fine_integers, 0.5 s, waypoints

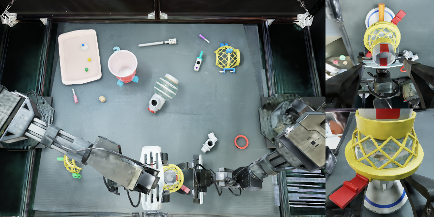R -195 -45 38, 2 97 -25, 100 -2 0, 43. L -194 -29 175, 0 -28 -96, 100 4 -1, 59. Camera -207 -15 934, 27 -1 -96, 0 -100 1
-19480,-4543,3751,-14145,-13829,-10944,4328,-19448,-2898,17497,20279,21055,-3000,5904

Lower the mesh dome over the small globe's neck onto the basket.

-19560,-7574,4411,-14191,-13858,-10909,4383,-19448,-2898,17496,20280,21055,-3000,5979
